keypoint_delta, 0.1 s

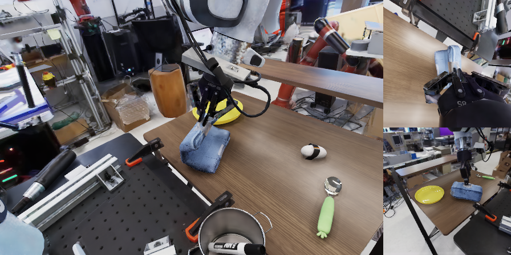R -15 302 494, -42 90 -6, -82 -35 45, 9. Camera 411, -8 54 84, 99 15 0

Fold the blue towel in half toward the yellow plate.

R552540485450476525469474515
